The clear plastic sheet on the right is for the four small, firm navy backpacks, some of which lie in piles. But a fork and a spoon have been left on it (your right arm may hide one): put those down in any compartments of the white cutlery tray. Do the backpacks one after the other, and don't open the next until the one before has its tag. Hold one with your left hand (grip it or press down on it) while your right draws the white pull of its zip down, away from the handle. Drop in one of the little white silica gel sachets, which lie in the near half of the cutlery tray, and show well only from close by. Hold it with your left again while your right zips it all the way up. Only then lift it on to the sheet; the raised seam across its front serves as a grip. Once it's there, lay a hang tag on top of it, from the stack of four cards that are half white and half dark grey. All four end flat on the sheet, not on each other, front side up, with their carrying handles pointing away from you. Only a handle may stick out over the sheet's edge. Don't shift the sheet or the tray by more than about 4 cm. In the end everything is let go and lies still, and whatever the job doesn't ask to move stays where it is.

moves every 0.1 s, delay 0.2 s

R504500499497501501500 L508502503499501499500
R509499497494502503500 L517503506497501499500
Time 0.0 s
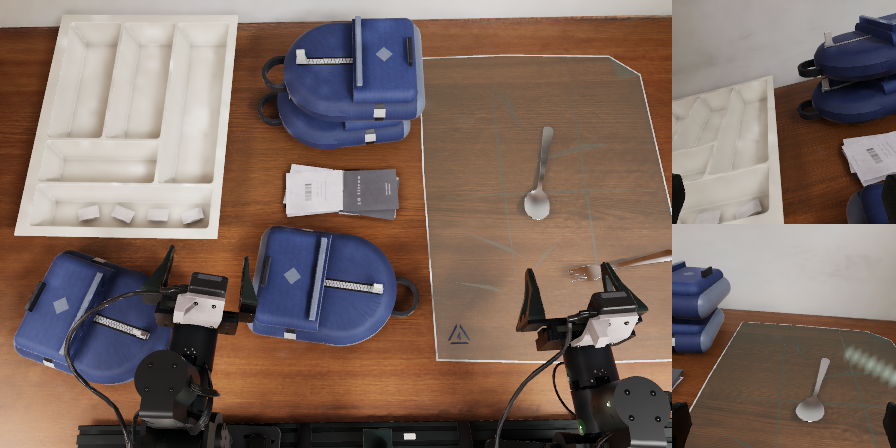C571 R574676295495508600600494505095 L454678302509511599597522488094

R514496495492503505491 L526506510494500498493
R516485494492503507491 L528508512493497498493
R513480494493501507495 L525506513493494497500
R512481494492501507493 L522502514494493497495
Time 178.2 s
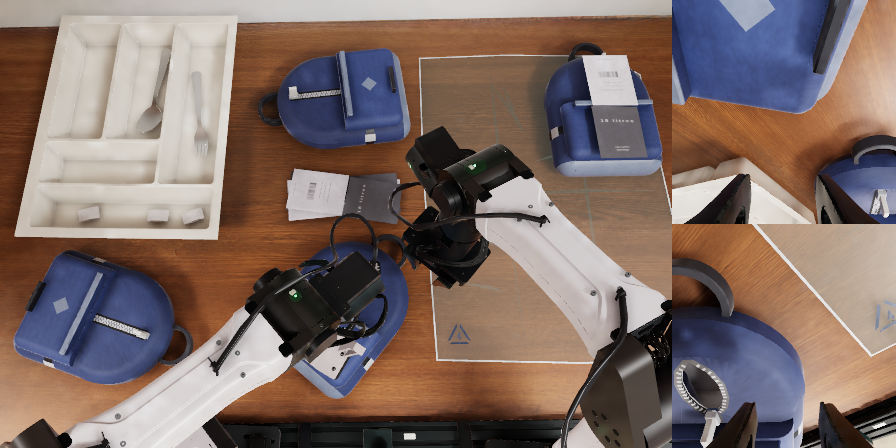C571 R533696298486597482576499435031 L476691284472593523450506414032

R542495506502498498500 L466506521495497496500
R532495505503497498500 L475506511495501498500
R524495503503496498500 L478506511495502497500
R519496501502496498500 L476505516495500496500
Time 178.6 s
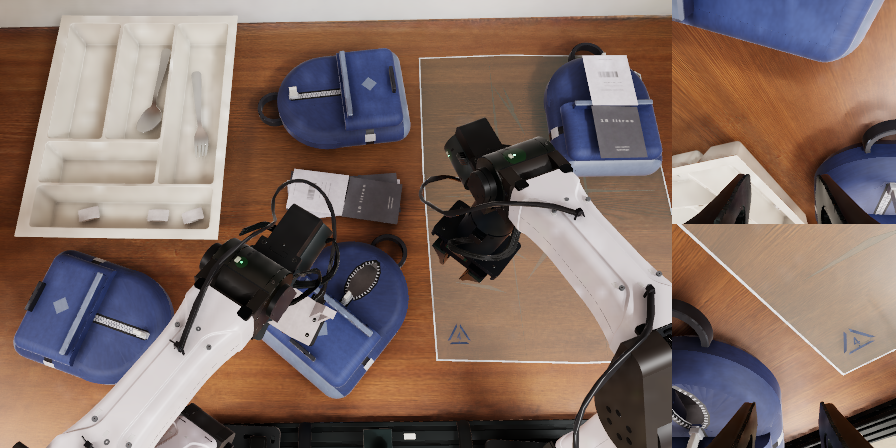C571 R542696300486597482576499435031 L466691292475595520457508410032

R521496501501498498500 L470504522495497495500
R517496501 L481504517495500496500
R512496500 L482503519496500495500
R508496500 L479503522496499494500
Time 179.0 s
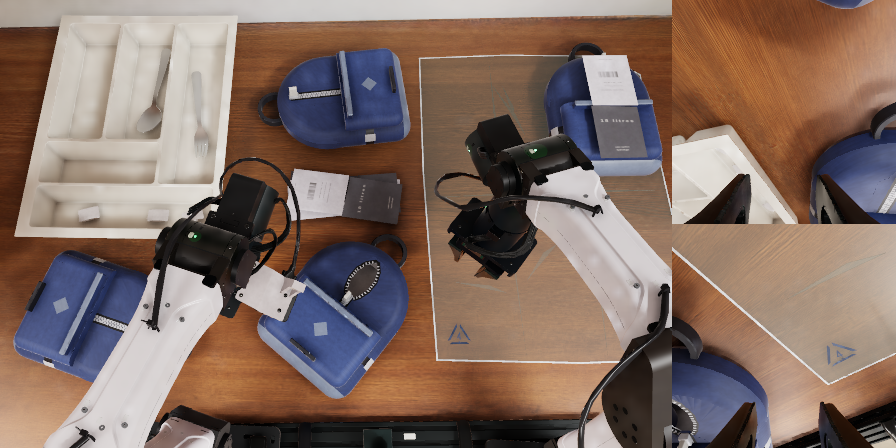C571 R547696301486597482577499436031 L457692298478596516464507407032

R508496500 L473503528497496493500
R508496500 L483504519497499495500
R508496500 L483506519496499495500
R506496500 L479507522496498494500
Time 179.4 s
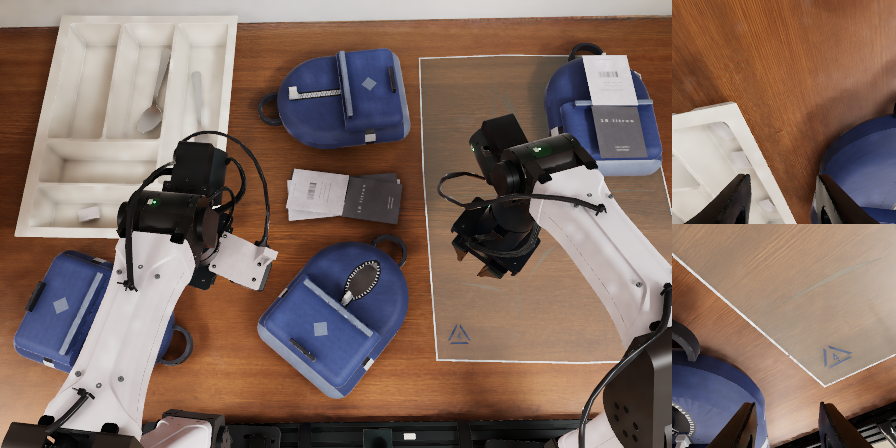C571 R548695301486597482577499437031 L449692306482598512472507404032

R504497500 L472508527496495493500
R502499500 L482507518497498494500
L483508519497498494500
L479510523497496494500
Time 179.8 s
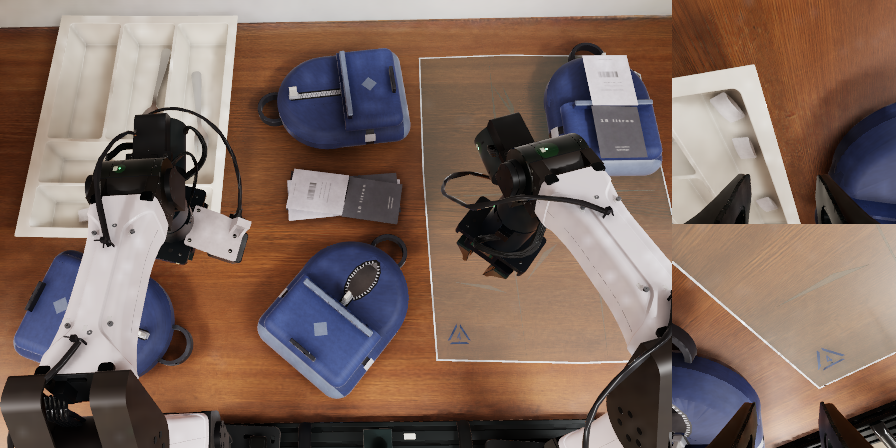C571 R549694301488598483578499437031 L441693313486599508479505402032

L472514527496493493500
L481513516496496494500
L485512514496497494500
L486511515497497494500
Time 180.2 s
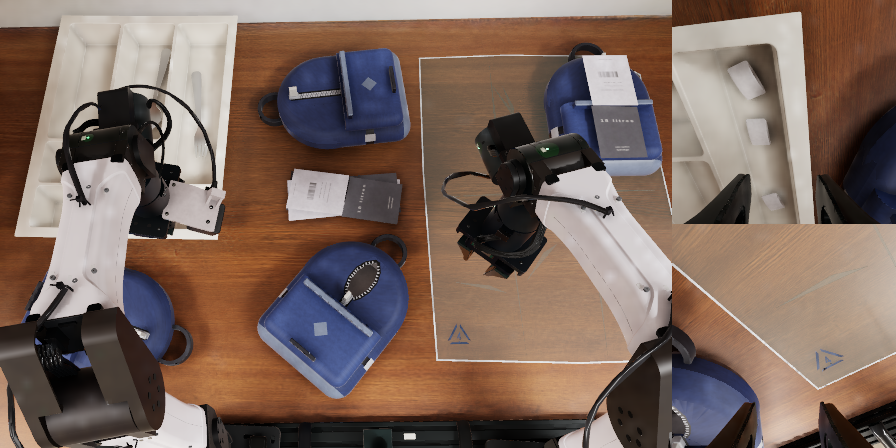C571 R550694301488598483578499437031 L433695321491599506487505401032

L483513516496496495500
L485515511496497495500
L489513509496498495500
L492510506497499496500
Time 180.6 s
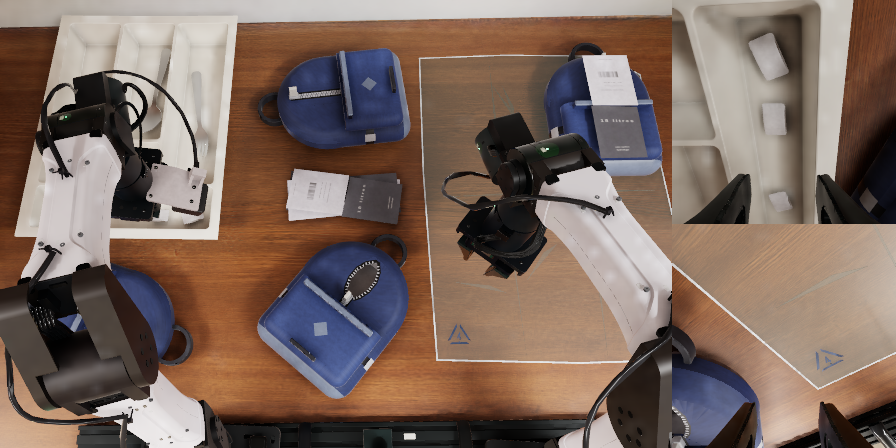C571 R550694301488598483578499437031 L427697328494600505493504400032

L494509505497499496500
L495510503497499497500
L494510503497499497500
L494511502496499497500
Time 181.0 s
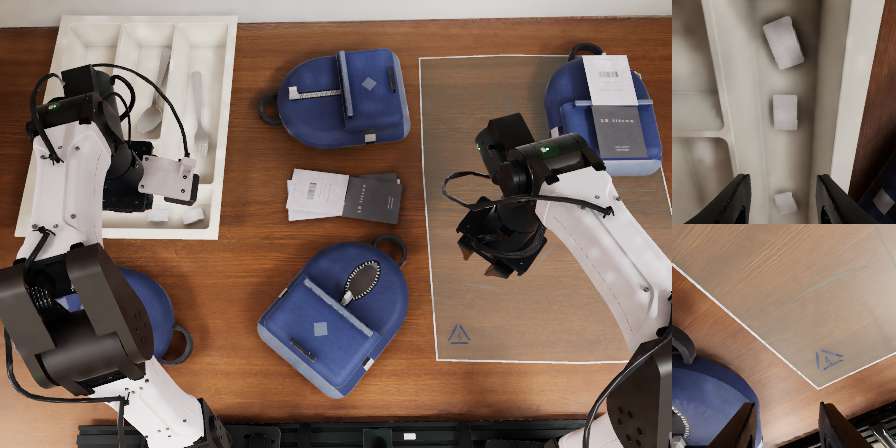C571 R550694301488598483578499437031 L424699331496600504496504400032

L494511502496499497500
L494511502497499497500
L497509500497499497500
L498508499497500497500
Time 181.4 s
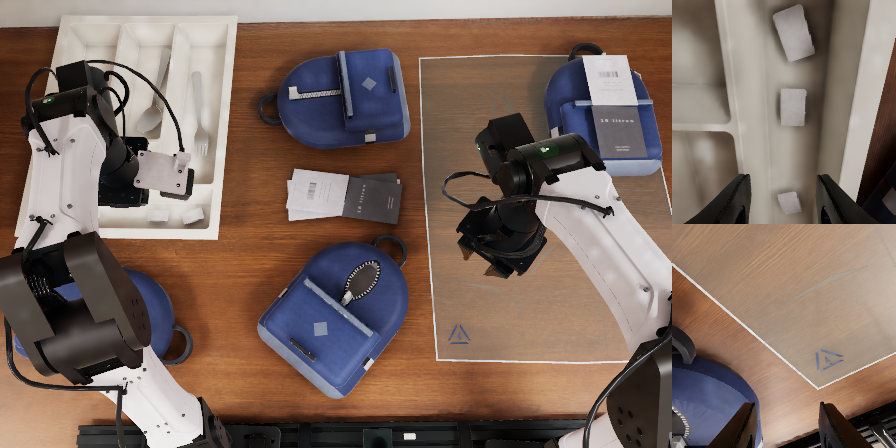C571 R550694301488598483578499437031 L422700333497600503497503400032

L500507498497500497500
L500508497497500497500
L500508497497500498500
L500508497497500498500
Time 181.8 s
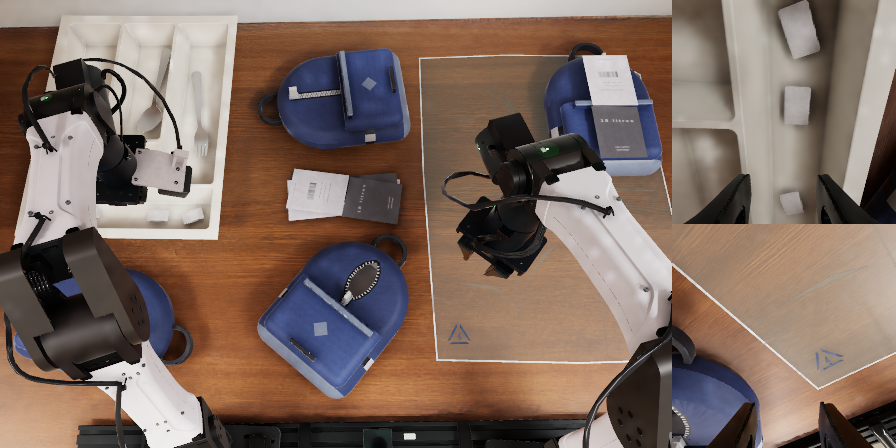C571 R550694301488598483578499437031 L421700333498600502498502400032

L500506497
L500503498
hold
hold
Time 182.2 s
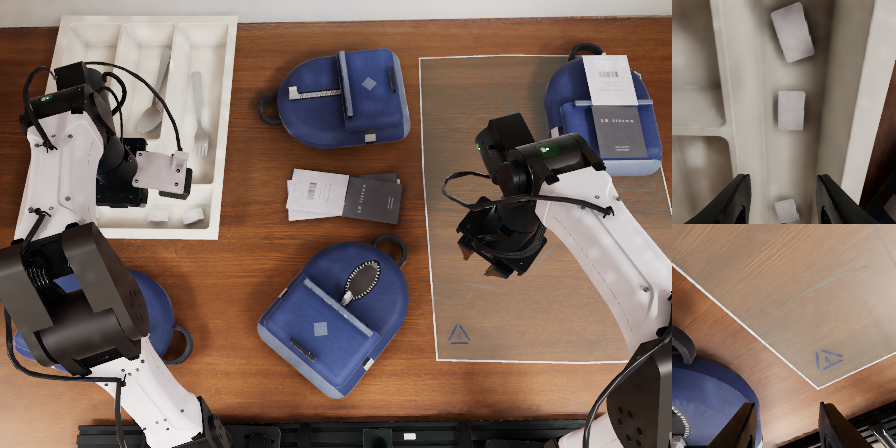C571 R550694301488598483578499437031 L421702332499600500499500400032

hold
L501507498
L502513495
L503527493498499500500
L504536490497499499500
L504537490496499499500
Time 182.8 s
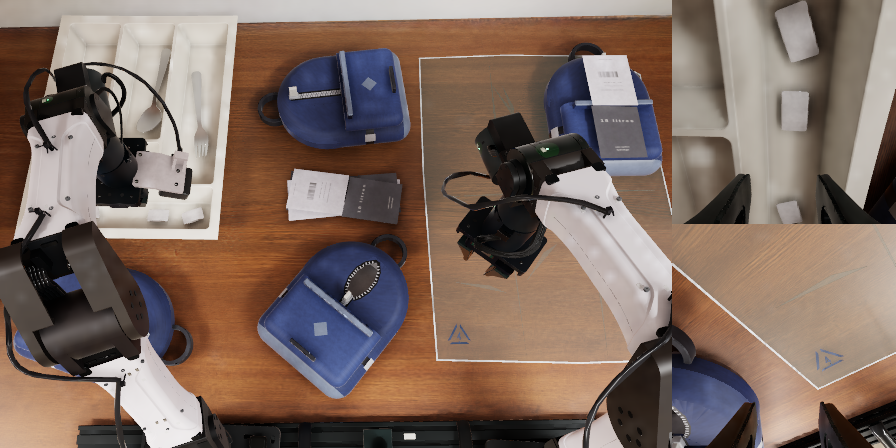C571 R550694301488598483578499437031 L421704333499600501498501400032

L504530489496499499500
L504525490497499499500
L503522492
L503522492
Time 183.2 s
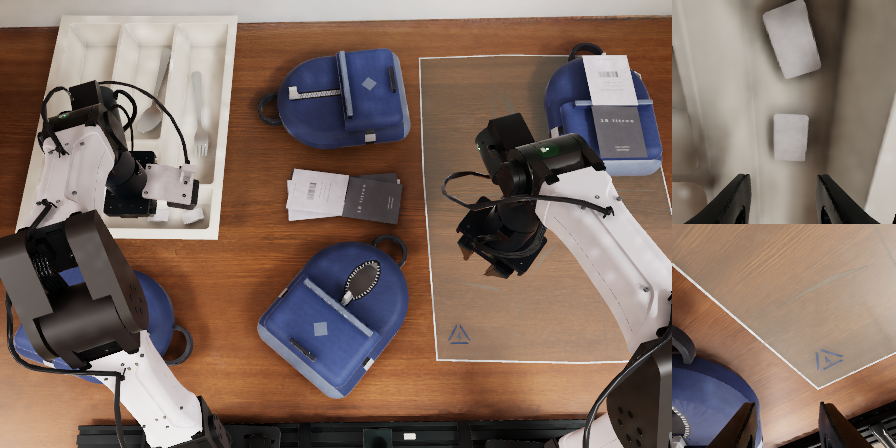C571 R550694301488598483578499437031 L422713332500600500498500400032

L503521491496499499500
L503518491497499499500
L503515492
L503514491
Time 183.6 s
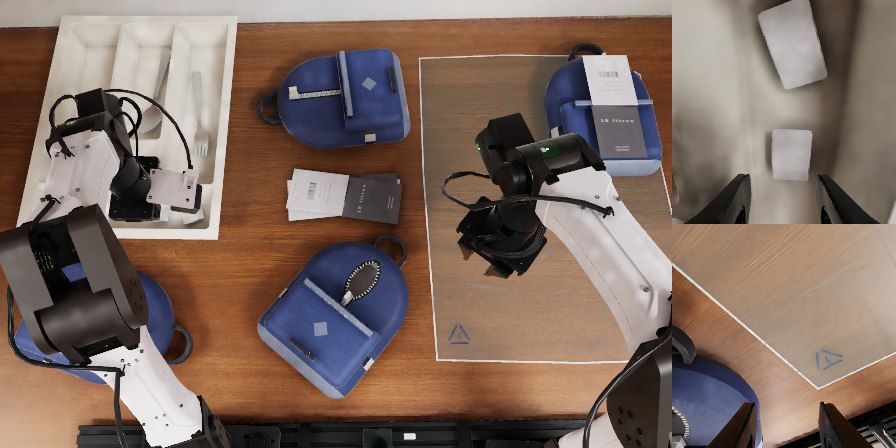C571 R550694301488598483578499437031 L422717332500600500498500400032

L503515491
L503517491497499500500
L503515491497499499500
L503512491497499499500
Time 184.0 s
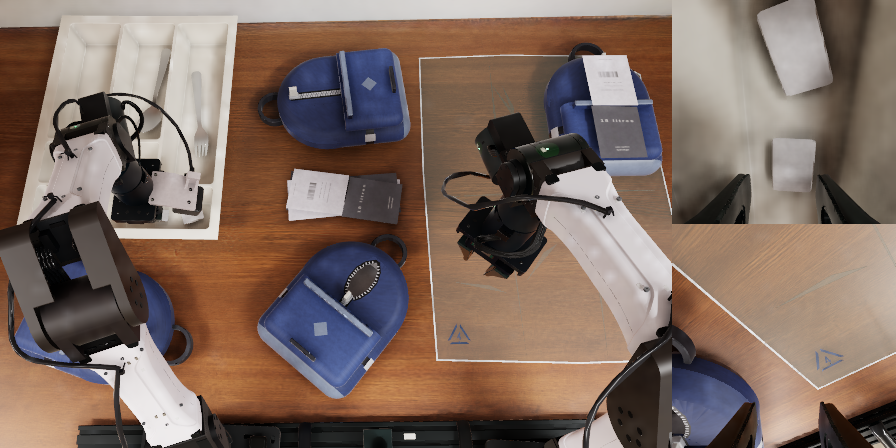C571 R550694301488598483578499437031 L422719332499600501498501400032

L503509491
L503508492
L503508492
L502506494
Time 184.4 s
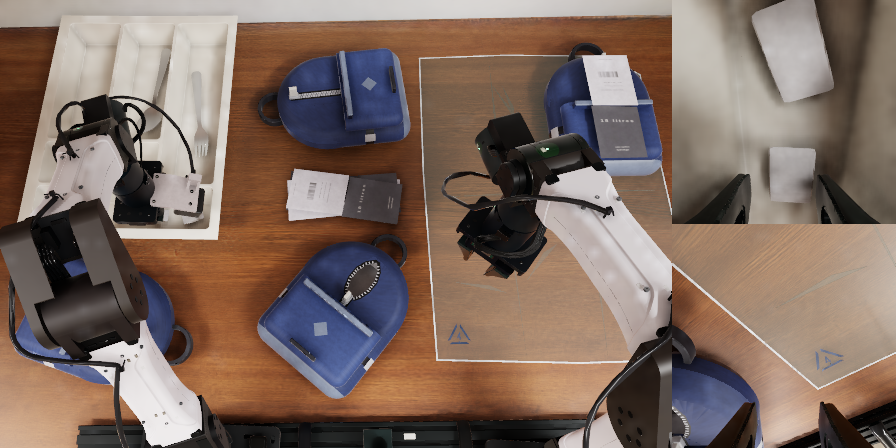C571 R550694301488598483578499437031 L422721332500600500498500400032

L501503496
L501502498
hold
hold
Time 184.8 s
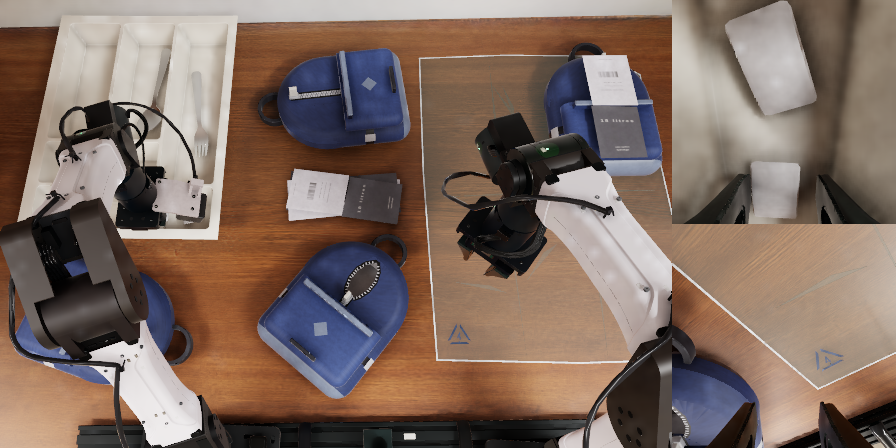C571 R550694301488598483578499437031 L422723330500600498499498400032

hold
L500501500
L500502500
hold
L500502500
L500502500500501500479
L500502500500501500479
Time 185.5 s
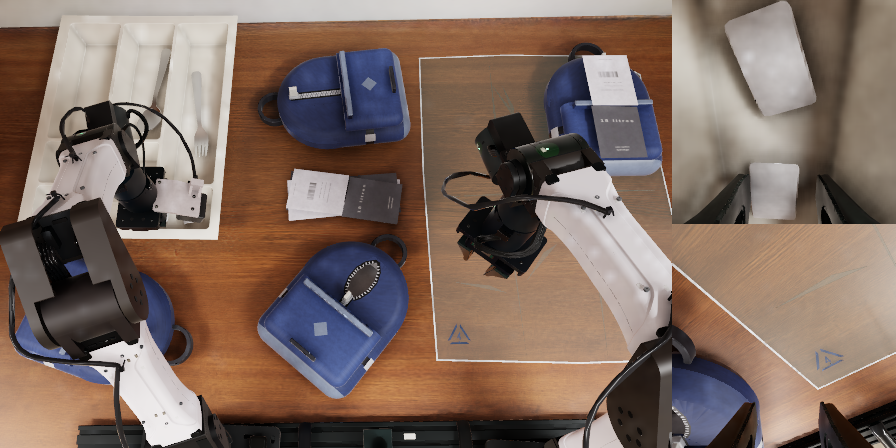C571 R550694301488598483578499437031 L422723330500600498499498400032

L500502502501501501490
L500502502501501501492
L500502502501501501492
L500502502501501500493
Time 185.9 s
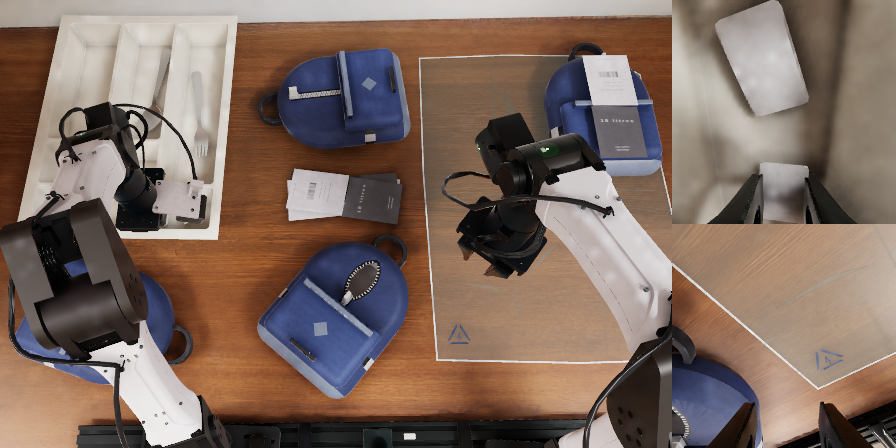C571 R550694301488598483578499437031 L422723329500600497499497400020

L500501502
L500501502
L500492502
L500482501
L500460502
L500437503
L512425504505495502490
L525422504508489504490
L535438503509486504490
L540455502508485503490
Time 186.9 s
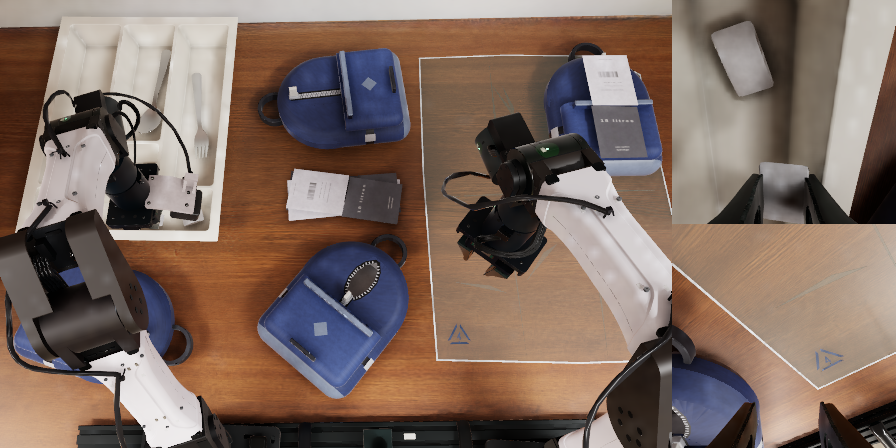C571 R550694301488598483578499437031 L425710325503600491502491400020

L539467496506484503490
L527477493504487502490
L529483490503487501490
L533486488503487501490
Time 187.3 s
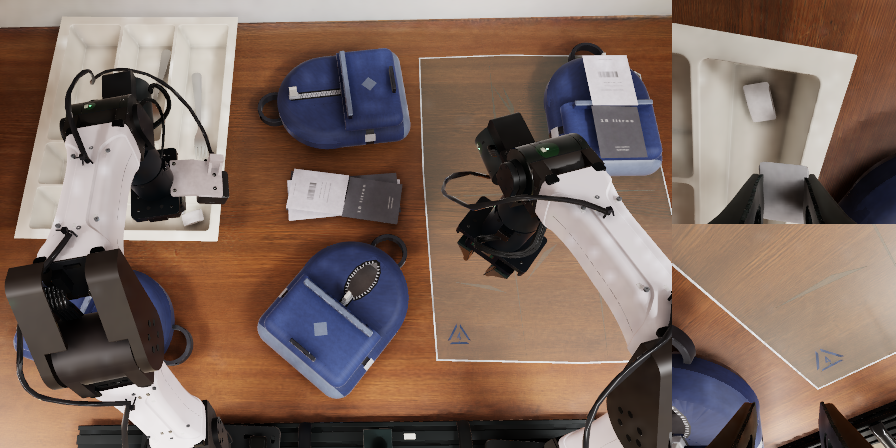C571 R550694301488598483578499437031 L437699325501600496515496401019

L540487486503486501490
L531486491503489501490
L530486492504488501490
L533487490504487501490
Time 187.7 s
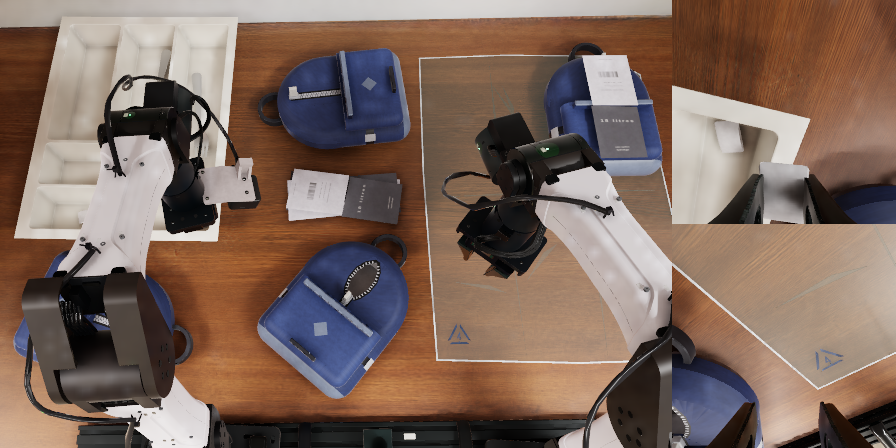C571 R550694301488598483578499437031 L448699321502600495526494404019

L539487488504486501490
L530486493505489501490
L529487493505487501490
L533488491504487501490
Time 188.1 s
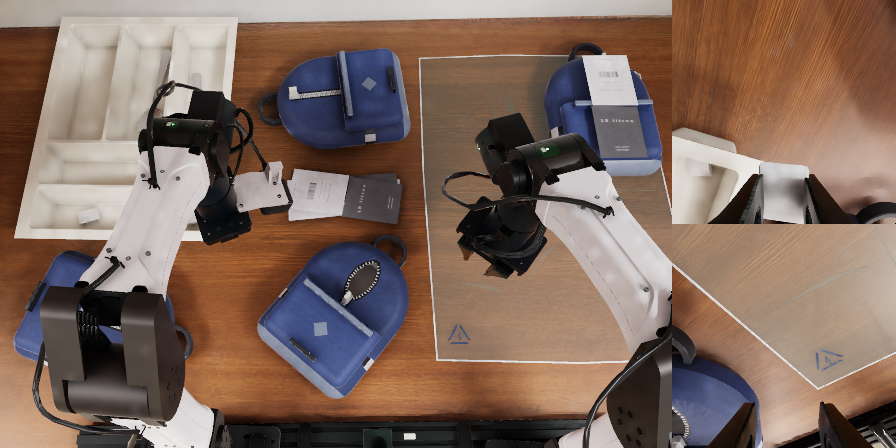C571 R550694301488598483578499437031 L459698317501600494536494407019

L540488489504486501490
L529487492505488501490
L528487491505487501490
L532487490505486500490
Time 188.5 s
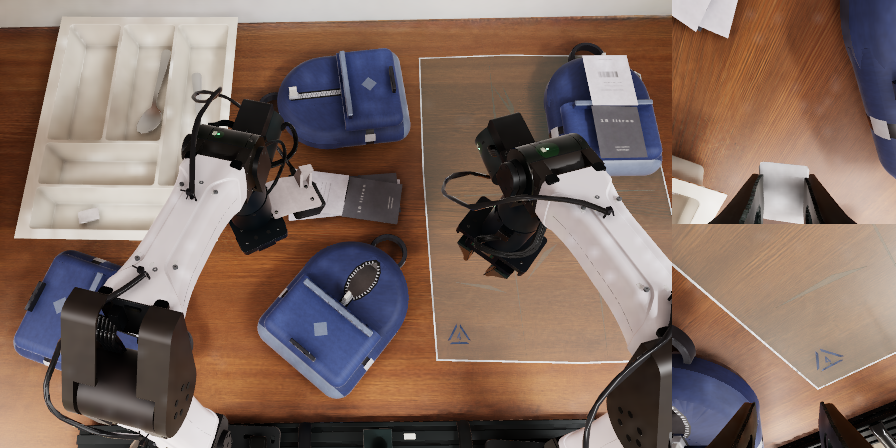C571 R550694301488598483578499437031 L471698313501600494545494411019

L539488489505486500490
L529488492505488500490
L528488493504487500490
L532488492504486500490
